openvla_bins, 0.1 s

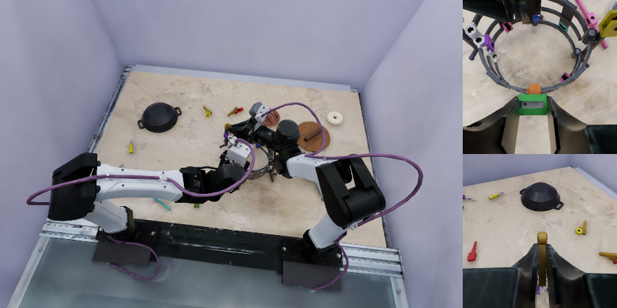R 3 -89 817, -87 -45 21, 49 -77 42, 8. L 21 49 801, 43 -41 81, 86 46 -23, 31. Camera 864, 2 -47 -88

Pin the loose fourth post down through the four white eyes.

128 129 130 128 128 128 0 128 128 128 128 128 128 0
